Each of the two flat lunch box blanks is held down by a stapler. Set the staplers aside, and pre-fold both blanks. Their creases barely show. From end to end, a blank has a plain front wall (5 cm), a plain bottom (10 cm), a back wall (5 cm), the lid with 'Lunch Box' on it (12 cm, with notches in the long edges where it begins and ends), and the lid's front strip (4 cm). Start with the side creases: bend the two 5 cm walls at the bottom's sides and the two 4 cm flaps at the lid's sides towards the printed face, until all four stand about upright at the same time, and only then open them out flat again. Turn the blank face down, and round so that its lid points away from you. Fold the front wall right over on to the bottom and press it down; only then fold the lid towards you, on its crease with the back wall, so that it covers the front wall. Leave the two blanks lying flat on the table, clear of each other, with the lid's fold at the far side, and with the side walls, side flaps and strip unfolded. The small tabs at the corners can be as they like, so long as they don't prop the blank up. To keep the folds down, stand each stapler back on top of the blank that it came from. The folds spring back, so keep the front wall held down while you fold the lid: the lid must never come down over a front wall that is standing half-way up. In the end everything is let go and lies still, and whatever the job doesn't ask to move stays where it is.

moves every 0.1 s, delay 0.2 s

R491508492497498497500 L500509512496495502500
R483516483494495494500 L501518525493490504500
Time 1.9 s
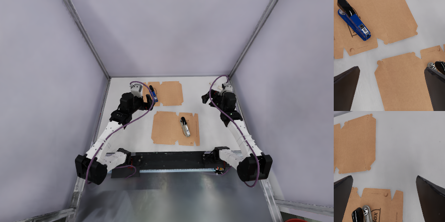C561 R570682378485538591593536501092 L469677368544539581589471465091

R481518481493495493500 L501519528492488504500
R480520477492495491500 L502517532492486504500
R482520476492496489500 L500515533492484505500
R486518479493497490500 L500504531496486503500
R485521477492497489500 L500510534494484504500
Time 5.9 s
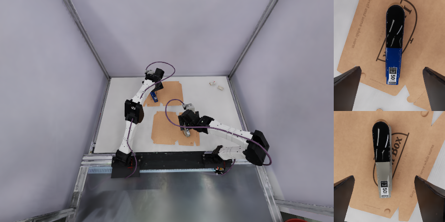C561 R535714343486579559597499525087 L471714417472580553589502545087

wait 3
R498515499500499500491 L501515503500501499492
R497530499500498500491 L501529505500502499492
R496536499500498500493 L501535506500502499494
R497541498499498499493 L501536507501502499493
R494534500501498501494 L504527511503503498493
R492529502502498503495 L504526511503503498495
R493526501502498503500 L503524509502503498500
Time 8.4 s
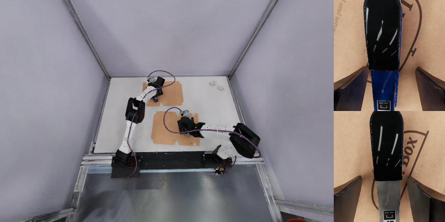C561 R533735344485579560597499526066 L472735420473579555590501543067

R503505496 L499506497497502500500
R503505496 L499505496497501500500
R503505495 L499505496497501500500
R503505495 L499505495
R503505495497500499500 L498505495
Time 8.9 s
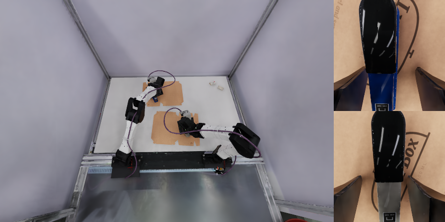C561 R533735344483578560596499527066 L472735421474579556591500542066

R503505495497500499460 L498505495497500500460
R503505495497500499460 L499505495497500500460
R504505495497500498460 L498505494497500500460
R504505495497500498464 L497505494497500501465
R504505495497500498464 L497505494497500501465
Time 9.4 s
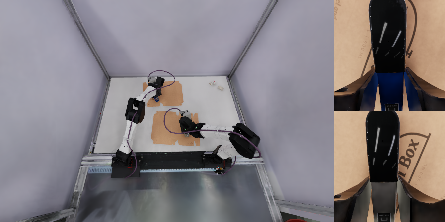C561 R533735344483578560596500528037 L473735421475579557591499541036

R504505495498500498464 L497505494497500501465
R503487499500500499490 L496493496498500501490
R502470503502501499490 L495482499499500502490
R501452507503500500490 L494470501500500502490
R497436513506501502490 L493459503502500503490
R493430531511501505490 L494449509505499502490
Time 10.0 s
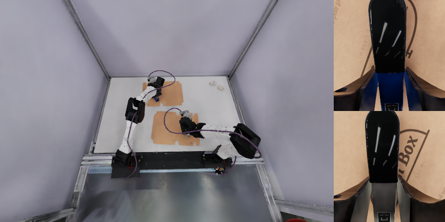C561 R534735342485580558596498528037 L472735421475579556591500541037

R486435536514502509490 L496453514508499501490
R488437548516502510490 L497446517510498501490
R494448553516502509490 L494451517510499501490
R498453562515502509490 L490451517510499501490
R493456557516502510490 L490459516510498501490
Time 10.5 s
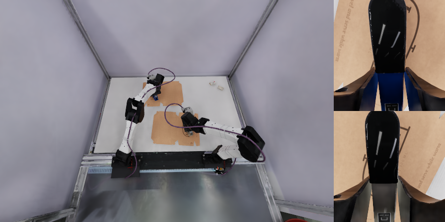C561 R538726344489584554596495527037 L471728420474580553592504540037

R491459560517501509490 L488459515510498501490
R484459550518499509490 L492459515510498501490
R484457560519499510490 L488458518511500500490
R483454557520500511490 L490459518512500499490
R481453554521500511490 L492463517511499499490
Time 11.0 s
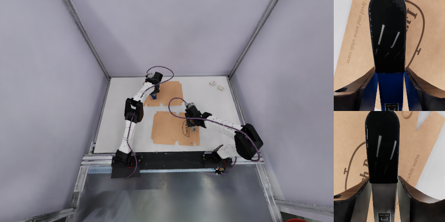C561 R545727352493586551597494524037 L468725421473580553592506539037

R484453560521500511490 L487462518512500498490
R482454554521499510490 L493459518513501498490
R482454552521500510490 L496459517513501498490
R488453561522501509490 L491453519514501497490
R486453556521501509490 L495449521515501497490
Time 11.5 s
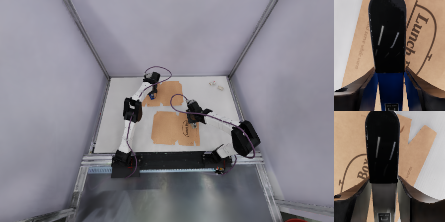C561 R547727358492586550597496523037 L463728421472581551592509538037

R484453554521500509490 L497449520515500496490
R483452548522500509490 L499447520516500497490
R488453557522501508490 L493447521516501496490
R486453556522501508490 L494447520516501497490
R486453555522501508490 L495446520516500497490
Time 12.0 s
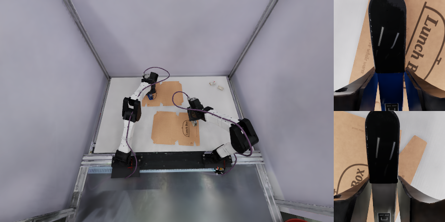C561 R548727362492586550597496522037 L460729421473582550593509536037

R491452563522501508490 L488445523516501497490
R490452558522501508490 L493446522516501496490
R487452556522500508490 L495447520516501496490
R492452562522501507490 L489447522516501497490
R491452557522500507490 L493446521517501497490
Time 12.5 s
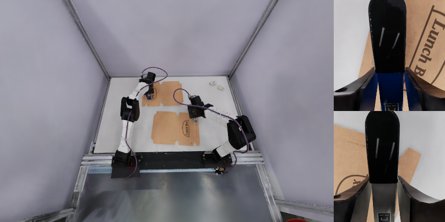C561 R550728367492587549598497521037 L457729422474583550594509534037

R488452555522500507490 L496446522517501497490
R488452548522500506490 L499445521517500497490
R493453558522501506490 L493446523517501497490
R492452558522501506490 L494446522516501497490
R491452556522501506490 L494446522516500497490
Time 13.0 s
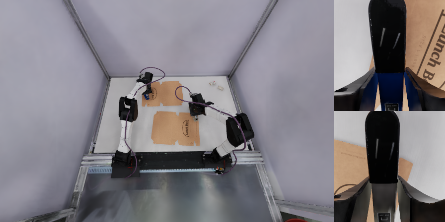C561 R552728372492586550598498519037 L453730422476583551594508533037

R497452562522501505490 L487446524516501497490
R494451558522500505490 L492445523517501498490
R491451556522500505490 L495445522517501498490
R497452561522501505490 L489446523517502498490
R496452557522501505490 L493445523517502497490
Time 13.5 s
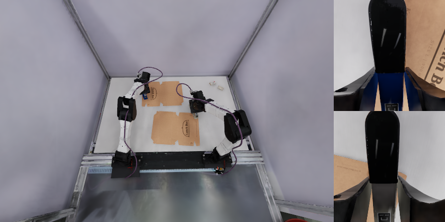C561 R553728378492587550598499518037 L449730423477583550595507531037

R494452555522501505490 L495445523517501497490
R493452548522500504490 L497445522517500498490
R497451558522500504490 L492445523517501498490
R495451558522500504490 L494445523517501498490
R494451556522500504490 L495445522516501498490
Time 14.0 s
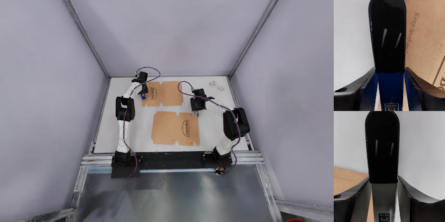C561 R555728382493587550599499516037 L446730424478583551595507530037

R501451561522501504490 L487446524517501498490
R499451556522501504490 L491445523517501498490
R497451554522501504490 L494445523517501498490
R501451560521501503490 L488445524517501499490
R499451557521501503490 L492445524517501499490
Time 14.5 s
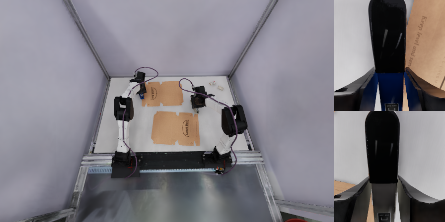C561 R557729389492586550599500515037 L442731424480584551596506528037

R497451555522500503490 L495445523517501499490
R496451545521500502490 L497445522517500499490
R501451555521500502490 L491446524517502498490
R500451555521500502490 L492446523517502498490
R499451553521500503490 L492446523517501499490
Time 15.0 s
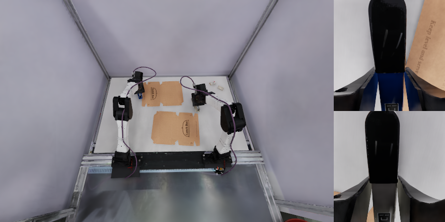C561 R558729393493586550599500514037 L439731425481584551596506526037

R505451559521502502490 L485445524516501499490
R502450554521501502490 L491444524517501499490
R499450553521500502490 L495444524517501499490
R503450558521501502490 L488444526517502499490
R502450554521500502490 L491444526517502499490
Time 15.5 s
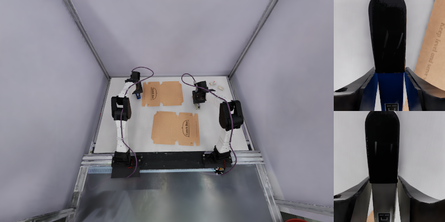C561 R561729400493586550599501513037 L435731425483584551597505524037

R501450553521500501490 L493444526517501499490
R500450544521500501490 L496444526518500500490
R503449554521501501490 L490444528518502500490
R503449555521501501490 L492444528518502500490
R501449553522500501490 L493444527518501500490
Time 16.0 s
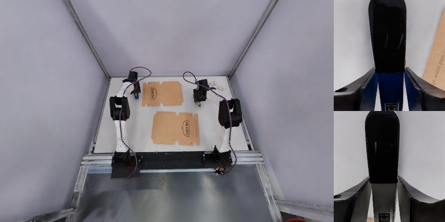C561 R563730404493586550599501511037 L431731426484585551597504523037

R506449558521501501490 L485445529518501500490
R505449553521501501490 L490445529518501500490
R503448552521501501490 L492445529518501500490
R507449556521501500490 L486445530518502500490
R505448553521500500490 L490446530518502500490
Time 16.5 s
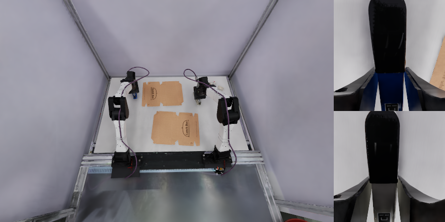C561 R564730410494586551599501510037 L428731426486585551598504521037

R503447552521500500490 L493447529518502500490
R501447543521500500490 L495449528517501500490
R506447552520501500490 L490450529517502500490
R506447553521501500490 L491450529517502500490
R505447552521501500490 L491451528516501501490
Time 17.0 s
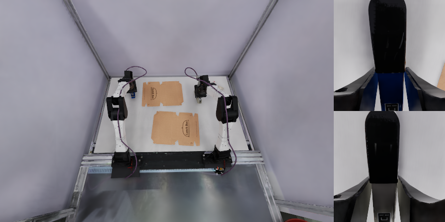C561 R566731414494586550600501509037 L424730427487584552598503520037

R510448555521501500490 L484455528516502501490
R506447552521500500490 L489456527515502501490
R504446551521500500490 L492459526514502500490
R508446555521501500490 L486461527514502501490
R507445551520501499490 L490464525513502500490
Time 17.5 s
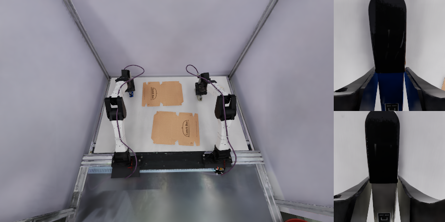C561 R569732421495586551600501508037 L420728429489583555598502518037

R505445550521500500490 L492468522512502501490
R504446539520500499490 L495471520511501501490
R508446547519501499490 L489470522511502501490
R507446548520501499490 L491470522511502500490
R506445549521500499490 L491469522511501500490
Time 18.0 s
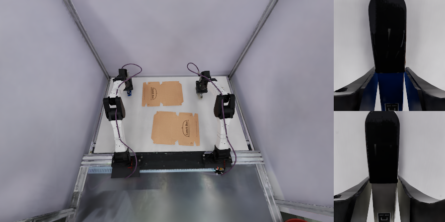C561 R570732426495586551600501507037 L417726430489582556599501517037

R512446552520501499490 L484470521511502500490
R509445548520501499490 L488468520511502501490
R507444548521500499490 L492468521511502501490
R511446549520501499490 L486468521511503501490
R509445546520500499490 L490468522511503501490
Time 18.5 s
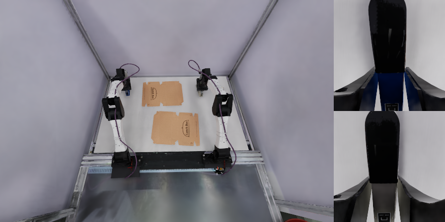C561 R572732433496586551600502505037 L414727431491582557599500515037

R506444546521500499490 L492468521511502501490
R504445534519500498490 L494469518510501501490
R503455530519500498490 L498481518510501501490
R503466534520500498490 L500492519511501501490
R503472534521500499490 L500497519511501501490
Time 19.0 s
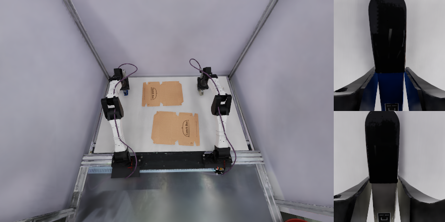C561 R575733437497586551600502504037 L410727432492582557599501514037

R503475530519500499490 L500499519511501501490
R503475525516500498490 L499491521512501501490
R503477522514500498490 L499485525514501501490
R503482520513500498490 L500488520511500501490
R503485519512500498490 L500490515509500500490
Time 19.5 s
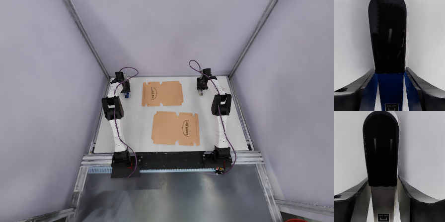C561 R575736439496583555600502504037 L410735431492583556599501513037

R503487518511500498490 L500491512507500500490
R503490516509500498490 L501492509505500500490
R503492514508500498490 L501494506504500500490
R503494512507500498490 L501496504503500500490
R503497510506500498490 L502498502502500500490
